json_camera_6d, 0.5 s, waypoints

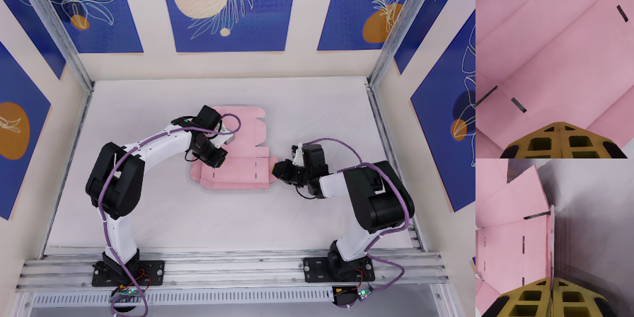R 126 41 1063, -62 -10 78, 70 37 61, 1. L -63 11 1033, 33 36 87, 75 47 -47, 0. Camera 955, 0 -51 -86
{"right": {"position": [0.126, 0.041, 1.063], "rotation": [0.352, -0.922, 0.161, 0.698, 0.373, 0.611], "gripper": 0.001}, "left": {"position": [-0.063, 0.011, 1.033], "rotation": [0.578, -0.808, 0.111, 0.745, 0.468, -0.475], "gripper": 0.000}}

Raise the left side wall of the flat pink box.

{"right": {"position": [0.126, 0.041, 1.063], "rotation": [0.352, -0.922, 0.161, 0.698, 0.373, 0.611], "gripper": 0.000}, "left": {"position": [-0.060, 0.027, 1.067], "rotation": [0.591, -0.803, 0.078, 0.732, 0.492, -0.472], "gripper": 0.000}}
